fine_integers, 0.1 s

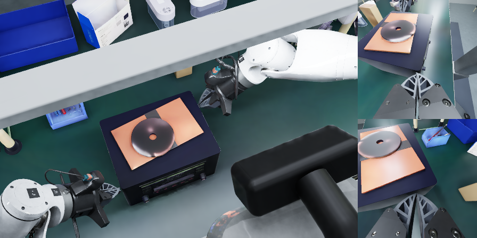R 431 -96 135, 16 59 -79, 96 -27 0, 0. L 279 200 151, 17 -62 -76, -97 -26 -1, 0. Camera -8 152 951, 45 -18 -87, -37 -93 0
43119,-9580,13508,-21097,-15970,-7242,0,27895,20040,15061,20752,-15936,7630,0

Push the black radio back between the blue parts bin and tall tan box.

42070,-10302,13172,-21295,-15799,-7242,0,27915,20849,14509,21153,-15653,7676,33
